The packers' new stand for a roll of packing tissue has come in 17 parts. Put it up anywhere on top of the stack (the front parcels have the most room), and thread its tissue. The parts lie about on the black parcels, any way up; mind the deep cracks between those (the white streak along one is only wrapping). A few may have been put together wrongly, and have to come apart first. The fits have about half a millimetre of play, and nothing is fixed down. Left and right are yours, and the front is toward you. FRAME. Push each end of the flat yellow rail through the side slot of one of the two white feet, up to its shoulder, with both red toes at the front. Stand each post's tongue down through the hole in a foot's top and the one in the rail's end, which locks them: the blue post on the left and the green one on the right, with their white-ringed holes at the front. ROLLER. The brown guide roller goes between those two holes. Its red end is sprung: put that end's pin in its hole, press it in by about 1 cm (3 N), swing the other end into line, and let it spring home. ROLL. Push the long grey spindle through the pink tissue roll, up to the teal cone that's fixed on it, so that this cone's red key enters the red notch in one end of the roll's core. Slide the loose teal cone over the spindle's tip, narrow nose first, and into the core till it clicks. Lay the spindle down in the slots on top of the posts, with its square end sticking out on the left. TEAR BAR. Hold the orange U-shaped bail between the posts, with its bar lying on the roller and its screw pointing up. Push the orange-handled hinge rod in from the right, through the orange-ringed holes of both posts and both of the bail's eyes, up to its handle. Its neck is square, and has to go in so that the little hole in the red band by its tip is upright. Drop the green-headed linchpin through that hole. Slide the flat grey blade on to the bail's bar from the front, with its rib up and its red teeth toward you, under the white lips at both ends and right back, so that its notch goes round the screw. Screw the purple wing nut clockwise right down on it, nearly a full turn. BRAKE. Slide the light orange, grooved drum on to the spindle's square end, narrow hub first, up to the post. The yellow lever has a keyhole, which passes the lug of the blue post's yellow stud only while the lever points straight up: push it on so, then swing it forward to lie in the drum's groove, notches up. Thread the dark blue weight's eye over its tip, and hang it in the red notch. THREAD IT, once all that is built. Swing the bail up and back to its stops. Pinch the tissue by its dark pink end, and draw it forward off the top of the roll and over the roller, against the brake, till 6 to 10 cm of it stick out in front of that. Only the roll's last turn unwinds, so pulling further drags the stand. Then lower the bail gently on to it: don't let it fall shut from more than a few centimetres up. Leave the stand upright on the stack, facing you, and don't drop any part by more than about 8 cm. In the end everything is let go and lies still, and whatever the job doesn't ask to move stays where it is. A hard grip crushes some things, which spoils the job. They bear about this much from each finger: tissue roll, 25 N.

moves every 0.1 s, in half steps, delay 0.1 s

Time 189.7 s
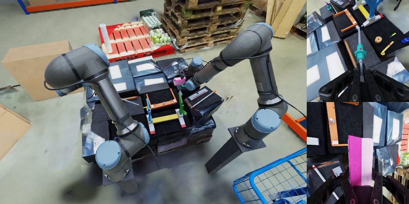C553 R565743495487593534479464591069 L397739455542590506479516404009

R490488476 L504492499504510501491
R489486472 L502490499506510502491
R489484474501500502500 L504490501506512502491
R489486472 L504492501506512502491
R489486472 L502492501506512502491
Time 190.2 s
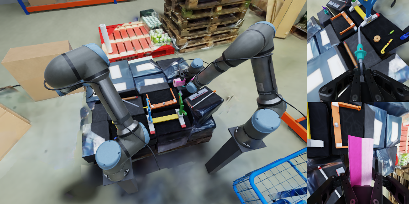C553 R563740489486593535478462590069 L397738455542590506471520406009

R487486471501498502500 L504490501506510502491
R490488476 L504490501506508502491
R490488476503498503500 L504492501504508501491
R491488474 L504492499506510502491
R489486472504498501500 L504492499506512502491
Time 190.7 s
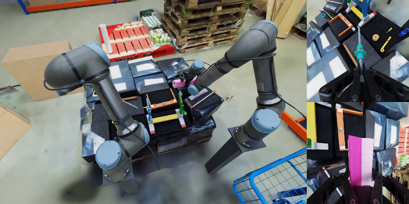C553 R561738483484592536478461589069 L398736455542591506464523409009

R489484472 L504490501506512502491
R489484472503498503500 L504490501506512502491
R489484472 L504490501506512502491
R489486472503498503500 L504490501506510502491
R490488476 L504492501504508501491
